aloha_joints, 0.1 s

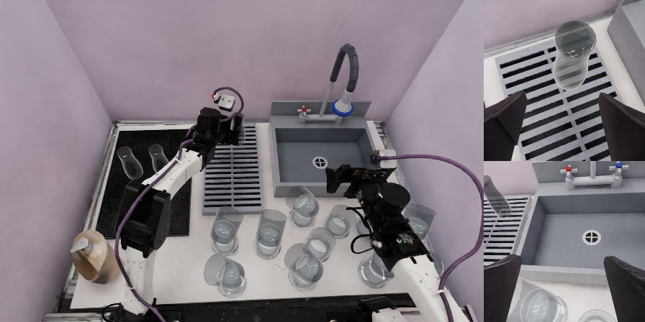R joints 9 53 42 4 2 9, 345 -246 273, 98 13 -13, 11 -98 -15, 85. L joints -21 123 98 2 -1 -1, 583 86 174, 87 -31 -37, -33 -94 1, 72. Camera -85 46 934, 57 -1 -82, 0 -100 1
[-0.368, 2.138, 1.716, 0.040, -0.023, -0.024, 0.84, 0.164, 0.929, 0.727, 0.064, 0.036, 0.155, 1.00]

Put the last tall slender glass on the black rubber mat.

[-0.371, 2.157, 1.711, 0.111, -0.014, -0.008, 0.84, 0.164, 0.929, 0.727, 0.064, 0.036, 0.155, 1.00]
